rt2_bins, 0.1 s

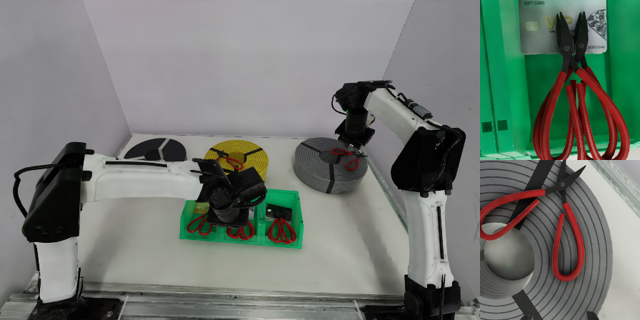R 484 -379 172, 25 -30 -92, -72 -70 3, 30. L 216 30 103, 34 -11 -94, -14 -99 6, 17. Camera -170 7 662, 76 1 -65, 2 -100 1

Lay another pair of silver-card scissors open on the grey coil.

0 128 128 128 128 128 128 172 128 128 128 128 128 128 211
